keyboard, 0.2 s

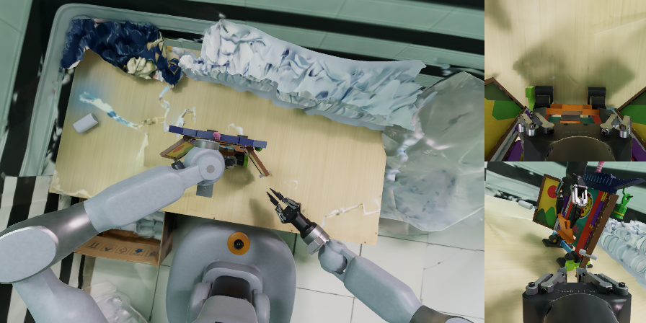R 92 895 -54, -67 28 68, 60 -33 73, 16. L -89 870 68, 2 99 14, -99 0 16, 84. Camera 987, -1 100 6, 100 1 0

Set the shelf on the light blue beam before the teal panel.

L> d1 w2 x41
